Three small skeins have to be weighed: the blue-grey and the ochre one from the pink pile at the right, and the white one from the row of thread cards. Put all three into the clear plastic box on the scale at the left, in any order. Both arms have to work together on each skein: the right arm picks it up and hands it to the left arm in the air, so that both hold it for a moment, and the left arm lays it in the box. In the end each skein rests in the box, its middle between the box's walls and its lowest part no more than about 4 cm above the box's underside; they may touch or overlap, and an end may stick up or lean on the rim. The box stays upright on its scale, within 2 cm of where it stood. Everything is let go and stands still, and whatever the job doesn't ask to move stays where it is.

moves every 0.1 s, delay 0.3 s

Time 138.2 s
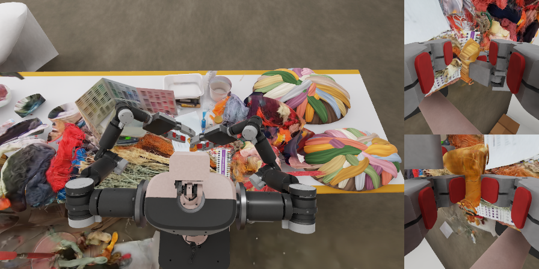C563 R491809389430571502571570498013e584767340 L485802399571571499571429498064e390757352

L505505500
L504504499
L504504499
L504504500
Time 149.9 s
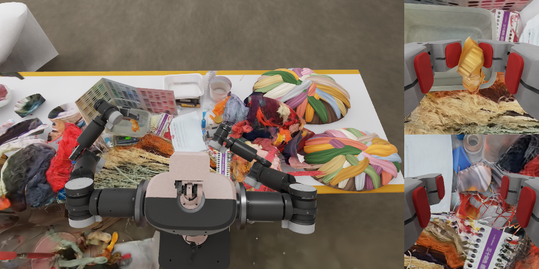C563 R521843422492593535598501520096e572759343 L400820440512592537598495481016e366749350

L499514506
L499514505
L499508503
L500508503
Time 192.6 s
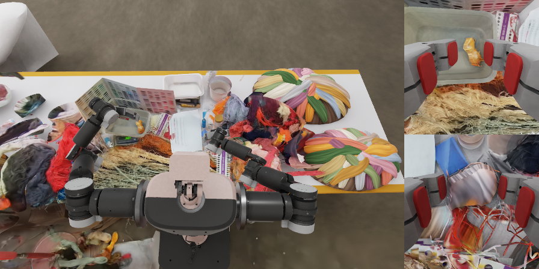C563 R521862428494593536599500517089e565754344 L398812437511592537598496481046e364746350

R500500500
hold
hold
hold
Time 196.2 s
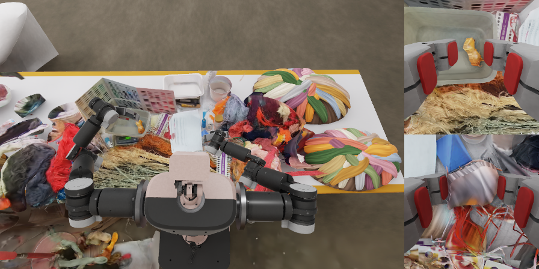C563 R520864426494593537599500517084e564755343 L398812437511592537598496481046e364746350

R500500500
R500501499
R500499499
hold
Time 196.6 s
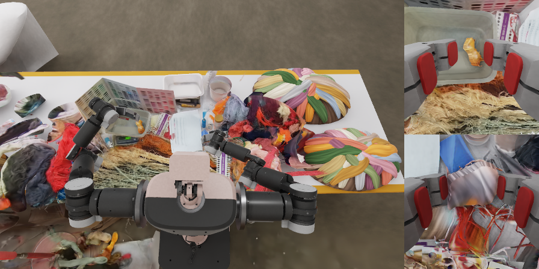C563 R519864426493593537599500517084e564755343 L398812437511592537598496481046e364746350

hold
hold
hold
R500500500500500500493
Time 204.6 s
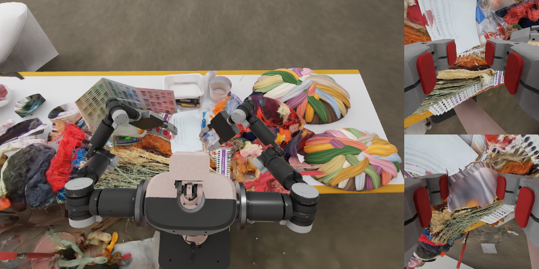C563 R510821401455589498554525419078e585746353 L460805408553584510585448489051e382752354

R499497497496506503500 L513499494498500497500
R498497497496507504500 L513499494498500498500
R498498497497505503500 L509499496
R499499497497504502500 L509499496499500498500
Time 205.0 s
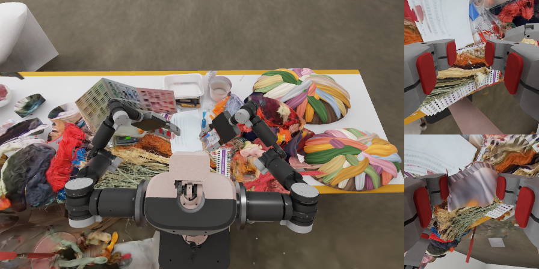C563 R509819400451587497546523414078e587749352 L464805406556583509583445490051e383753353

R499498497496506503500 L512498495498500497500
R499497497496507504500 L513499494498500497500
R499497497496506504500 L513499494498500497500
R499499498497504502500 L509499495
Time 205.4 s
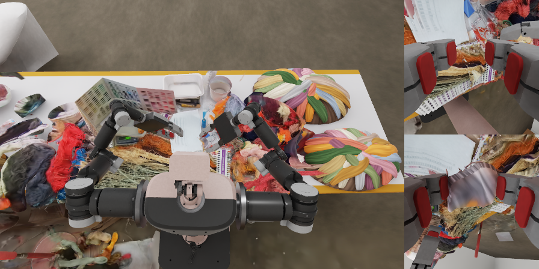C563 R508819399447585497539521410078e588751351 L468804404557582507582443491051e385754353

R499499498497505502500 L509498496499500498500
R498497497496506503500 L511499495499500497500
R498497496495506504500 L513499494498500497500
R498497496495507504500 L513499494498500498500
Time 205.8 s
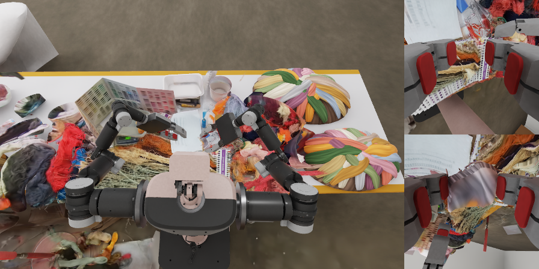C563 R508817398442582497529518406078e590755349 L473804402561579505579440493051e387755353

R499499498497505502500 L509499496
R499499498498504502500 L509499496499500498500
R499498497497505503500 L510499496499500497500
R499498497497505503500 L509499496498500498500
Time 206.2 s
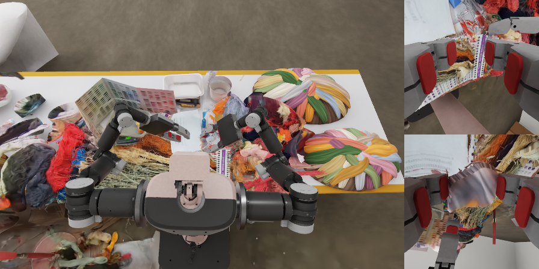C563 R507816396438579498520513403078e591758347 L478803400563577503577437494051e388756352

R499498498497504502500 L508499496498500498500
R499499498497504502500 L508499496
R499499498498504502500 L507499497500500499500
R500499498498503502500 L506499497
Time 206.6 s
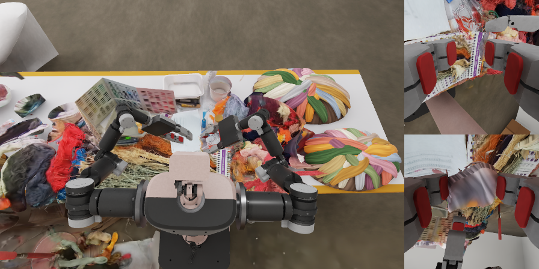C563 R506815395435576499514510401078e592761345 L482803398565576502576435496051e389757352

R500499499498502502500 L505500498499500499505
R500499499498502501500 L506500498499500498505
R499499499498502501500 L505500498
R499499499499502501500 L504500498
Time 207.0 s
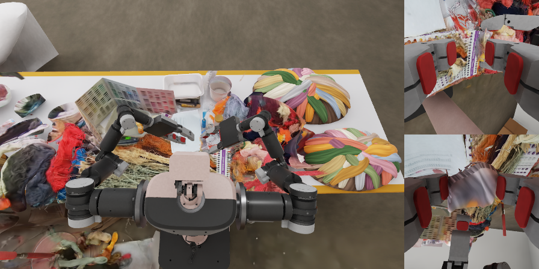C563 R506815395433574499509507401078e592763343 L485802397567574501574433496054e391758351

R500499499499503501500 L504499498499501499500
R499499498 L504499498
R499500499499501501500 L503500498
R500500500499502501500 L503499499
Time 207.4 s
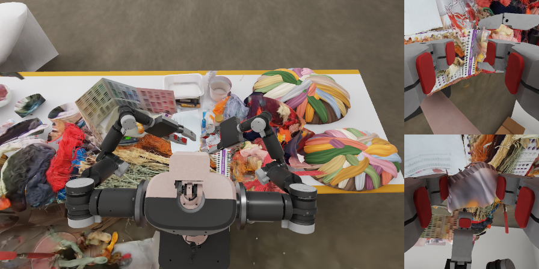C563 R506814394432573500505505400078e592764342 L487803396568573500573432497056e391759351

R500499499 L503499499499500499500
R500499499499501501500 L503500499
L502500499
R500500500499501501500 L502500499
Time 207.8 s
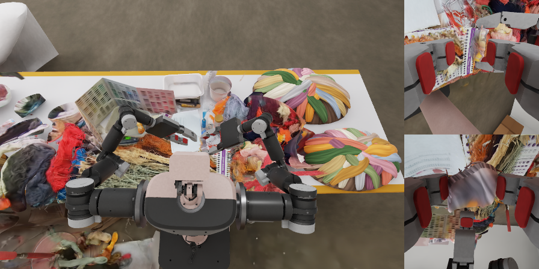C563 R506814394431572501503504400078e593765341 L488802395569573499573431497056e392759351

R499499499499502501500 L502500499
L502500498
R500499499499501501500 L503499499500500499500
R500499499498502501500 L503500499
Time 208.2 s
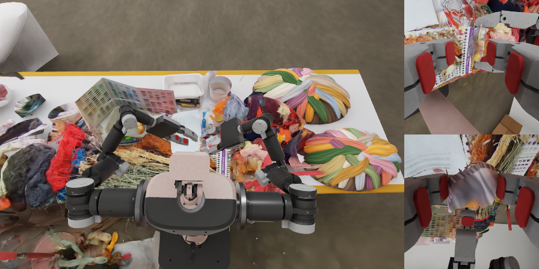C563 R506814393430572501501503400078e593766341 L489802395569572499572431497056e392759351

L502500499
R499500499 L502500499
R499499499499502501500 L502500499499500499500
hold
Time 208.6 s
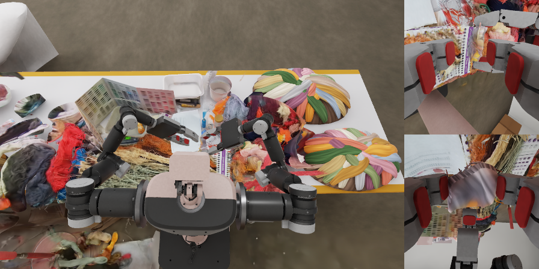C563 R506814393430571501500501400078e593766340 L490802394570572499572430497056e393759351

hold
hold
hold
L506502499500500503500
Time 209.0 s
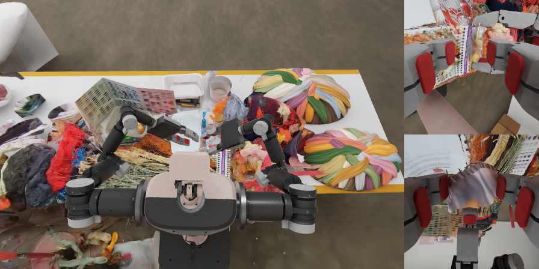C563 R505814393429571501499501400078e593767340 L490802394570571498571430498056e393759351

L511505498500500506500
L513506498501500506500
L513506498501500506500
L508504498500500504500
L507505499
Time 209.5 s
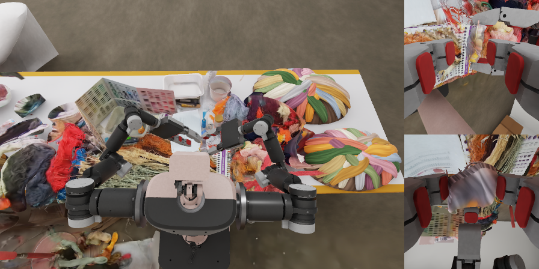C563 R505814393429571501498501400078e593767339 L494804393566575499575434498056e397757352

L508508500500500502500
L510508499
L509508499500500502500
L508508499
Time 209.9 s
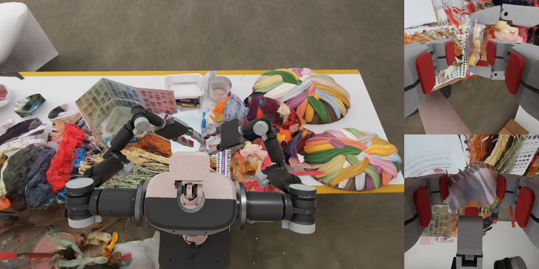C563 R505814393429571501498500400078e593767339 L497806393562578499578438498056e400756353

L507507499
L504504500
L503504500
L504505500
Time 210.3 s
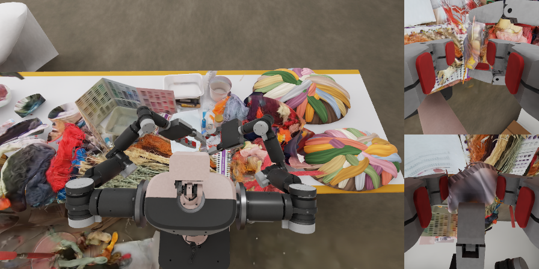C563 R505814393429571501498500400078e593767339 L500809393561579499579439498056e403756353

L504506499
L504505500
L503505500
L503504500
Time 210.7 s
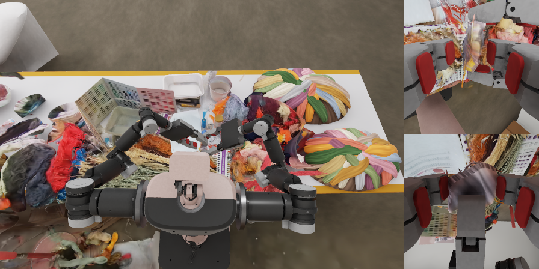C563 R505814393429571501498500400078e593767339 L502811393561579499579439498056e405756352

L503504499
L503503500
L502503500
L502503500
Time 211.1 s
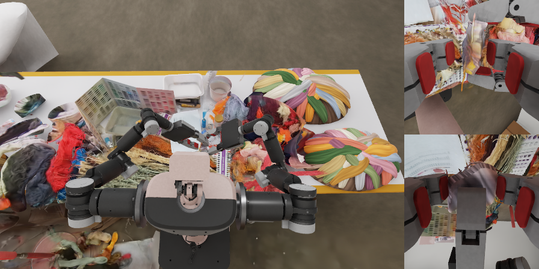C563 R505814393429571501498500400078e593767339 L503813393561579499579439498056e405756352

L502503500
L502502499
L501502499e498496503
L501502500e498496503
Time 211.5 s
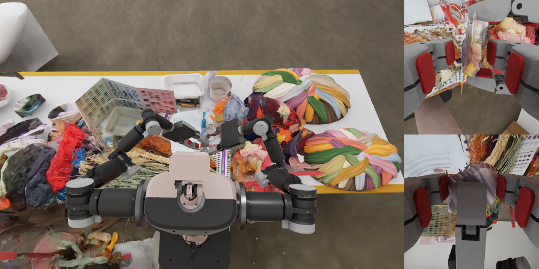C563 R505814393429571501498500400078e593767339 L504814393561579499579439498056e406757352

L500503500
L501502500
L501502500
L502502500
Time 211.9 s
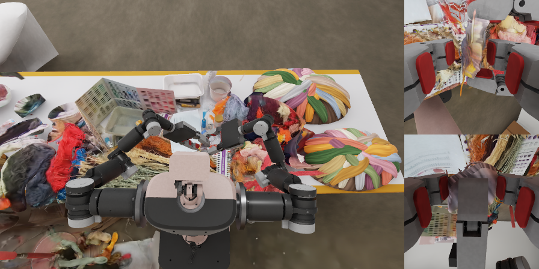C563 R505814393429571501498500400078e593767339 L505815393561579499579439498056e405757352

L502502500
L501502500
L501502500
L501502500
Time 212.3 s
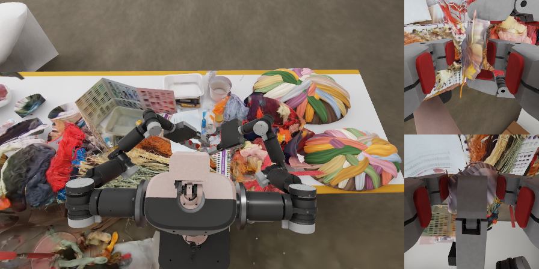C563 R505814393429571501498500400078e593767339 L505816393561579499579439498056e405757352

L501501500500500501477
L500500499500500501477
hold
hold
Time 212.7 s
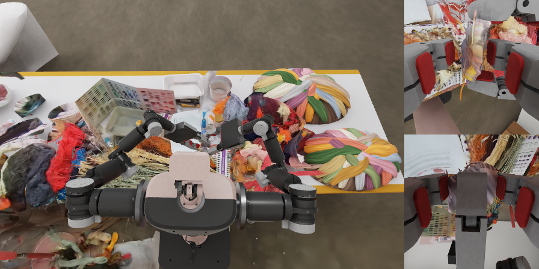C563 R505814393429571501498500400078e593767339 L506817393560580499580440498033e406757352

hold
hold
L500500500500500500480
L500500500500500500480
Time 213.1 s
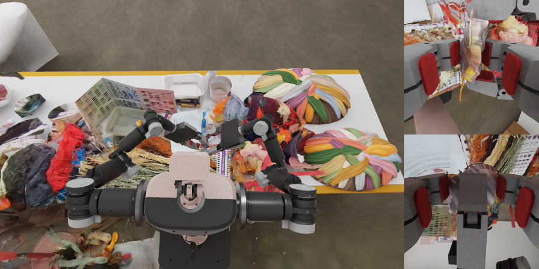C563 R505814393429571501498500400077e593767339 L506816393560580499580440498034e406757352

hold
L500500500500500500508
hold
hold
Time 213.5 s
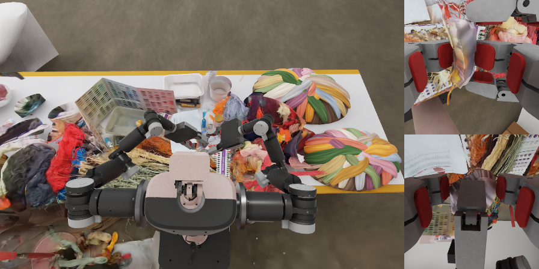C563 R505813393429570502498501400077e593767339 L506817393560580500580440498012e406757352

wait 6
R499501500
R499502500
R498502500
R498502500
R499501500500500500489
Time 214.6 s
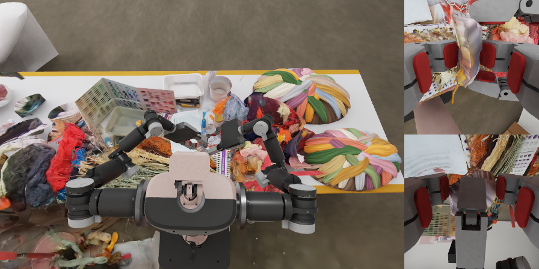C563 R505814393429571502498500400077e593767339 L506817393560580500580440498015e406757352

R500500500500500500489
hold
hold
hold
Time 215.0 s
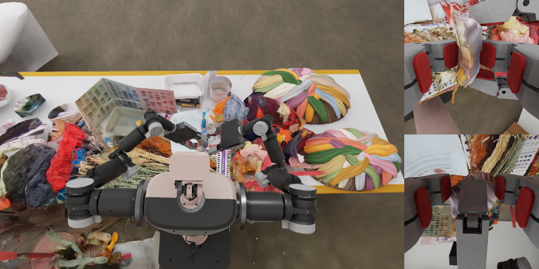C563 R505814393429571502498500400064e593767339 L506817393560580500580440498015e406757352

hold
hold
hold
hold
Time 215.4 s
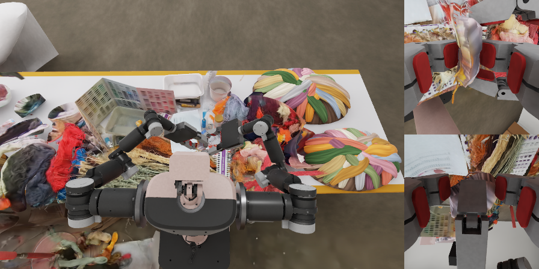C563 R505814393429571502498500400067e593767339 L506817393560580500580440498015e406757352

hold
hold
hold
R500501500500500500535
R500500500500500500535
R500500500500500500512
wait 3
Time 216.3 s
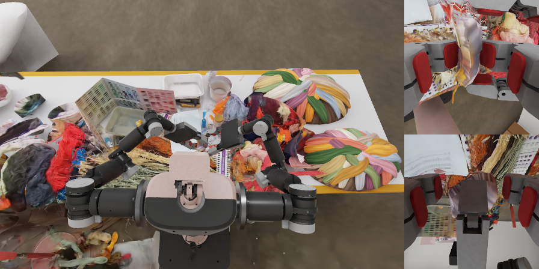C563 R505814393429571502498500400100e593767339 L506817393560580500580440498015e406756352

R513487500 L488485500
R525475500 L475470501
R519482502501499500500 L477479505
R507494501502497499500 L484493505501500502500
R502498500502497499500 L486498504
R502498499502497499500 L487497505502500502500
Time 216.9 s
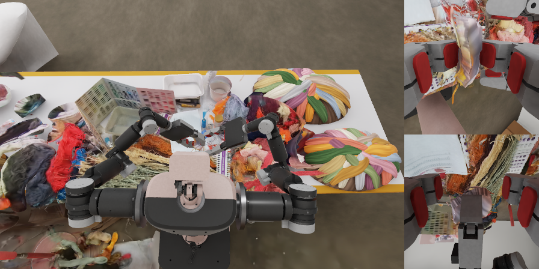C563 R511808393429570501499501400100e595765341 L499808394560580500580440498015e403755353

R502499499501497499500 L486497505
R503498500501497500500 L487497504501500502500
R503498499502497500500 L486497504501500502500
R502499499 L491498503
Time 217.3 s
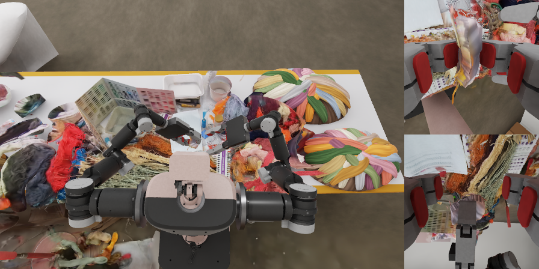C563 R512807393430571500503503400100e596764342 L495808395558581501581442497015e400754354

R501500499501498499500 L491500503501500502500
R501500499502497499500 L488500504
R501500499502496499500 L486500505502500502500
R501500498502496499500 L486501506
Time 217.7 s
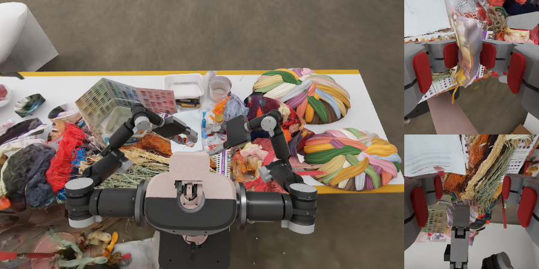C563 R513807392430572499506505400100e597763343 L490807396556583502583444496015e398753355

R502499498502496499500 L487501505501500502500
R501499498502496499500 L486501505501500502500
R501500499502496499500 L486500505502500502500
R501500499502496499500 L486501505502499502500
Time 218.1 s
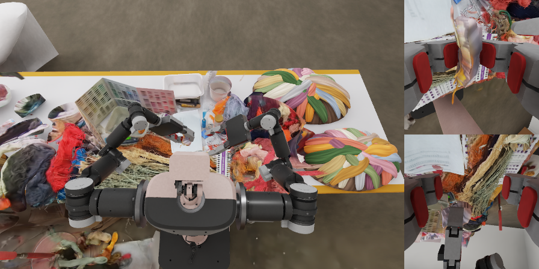C563 R513806392431573497513508401100e597761344 L484807399554584504584447495015e395752355

R501500499 L492501503
R501501498501498499494 L492501503500500502500
R501501497502497499494 L489501504
R501501497502496499500 L487500505502500502500
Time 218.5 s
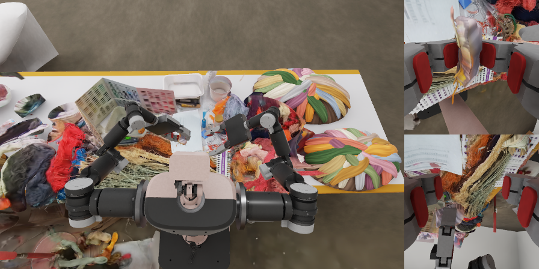C563 R514806391433574495518510402100e597759345 L479807401552585506586449494015e393752356

R501502497502496499500 L486501505
R500501497502496499500 L486501505501500502500
R500501497502496499500 L486501505501500503500
R501501497502496499500 L487500505
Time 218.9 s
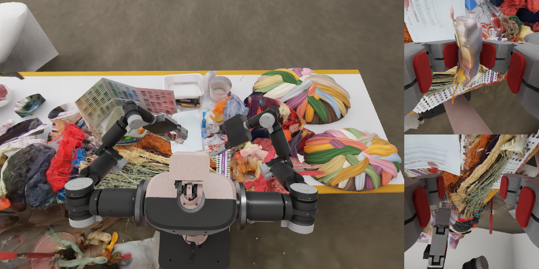C563 R514807390434575494522512403094e597759346 L474808402549587507587451493015e391751356

R501501497502496499500 L489500504501500502500
R500502497502496499500 L488501504502500502500
R500502496502496499500 L487501505
R500502496502496499500 L486501505501500502500
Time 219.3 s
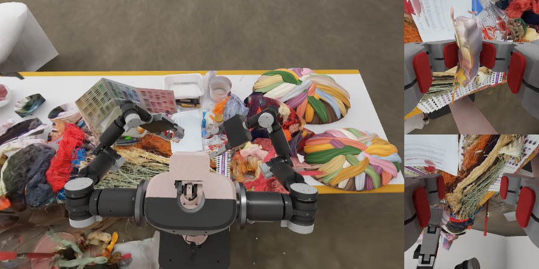C563 R514807389435576493528515405094e597758346 L469808404547588508588454492015e389750356

R500503496502496499500 L487501505501500503500
R500503496502496499500 L487501505502500502500
R500503496502496499500 L486500505502500502500
R499502495502496499500 L486501505
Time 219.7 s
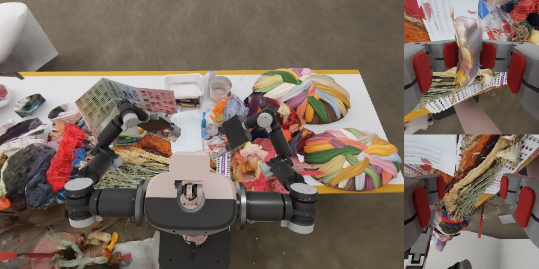C563 R514809387438578491535517408094e597758347 L463809406544589510590457491015e386750356

R499502496502497499500 L489501504501500502500
R499502497502496499494 L488501504
R500502496502496499494 L487501504501500502500
R500502496502496499500 L486501505501499503500
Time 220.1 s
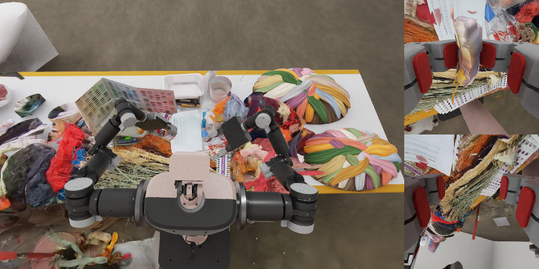C563 R514810385439579490540519410094e597757347 L458809408542590511591459490015e384749356

R499503497502496499500 L487500505502500502500
R499503497502496499500 L487500505502500502500
R499502496502496499500 L486501505
R500502496502496499500 L486501505501500502500
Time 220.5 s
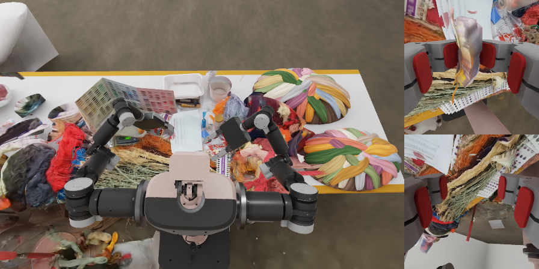C563 R514810384441580489545521413088e596757347 L453809410539591513592462490015e383748356

R500502497502496499500 L488501504
R499502497502496499500 L489501504501500502500
R499502497502496499500 L487501505501500502500
R499503497502496499500 L486501505502500502500
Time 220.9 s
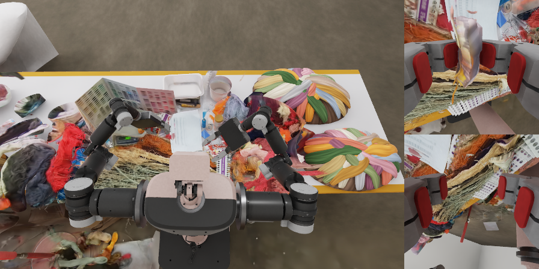C563 R514812382443581487551523417088e595757348 L447810412536592515593465489015e380748356

R500503497502496499500 L486501505502500502500
R499502496502496499500 L486500505501500503500
R499502496502496499500 L486501504
R499502497502496499500 L487500505501500502500
